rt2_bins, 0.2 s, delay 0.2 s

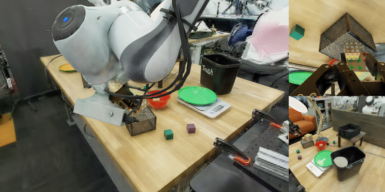R 441 318 121, 29 -48 -83, 88 47 3, 39. Camera 29 567 434, 69 -53 -49, -61 -79 -2

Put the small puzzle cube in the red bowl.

0 128 128 128 127 128 129 141
